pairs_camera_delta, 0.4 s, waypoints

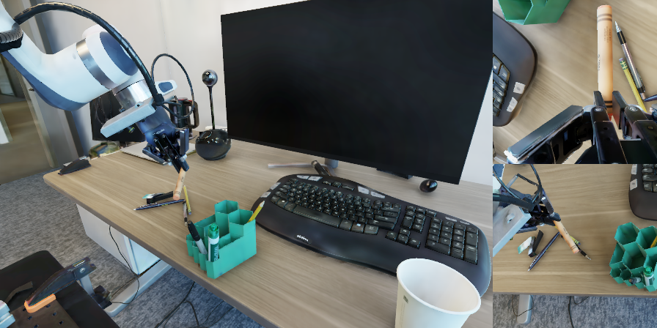R -163 8 667, 44 84 30, -88 35 32, 14. Camera 388, -4 -92 -38

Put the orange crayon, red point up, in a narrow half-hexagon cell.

position x=+35 y=-24 z=-74 rotation rx=+14.3 ry=+26.1 rz=-5.5 grip=-14
